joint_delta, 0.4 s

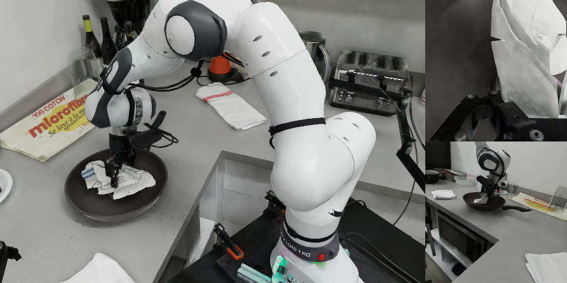R joints 7 40 6 -109 24 140 -35, 561 184 269, -17 29 -94, -42 84 34, 55. Camera -261 488 1088, 60 -50 -62, -64 -77 0

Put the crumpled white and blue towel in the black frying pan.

R496516508505508519488534
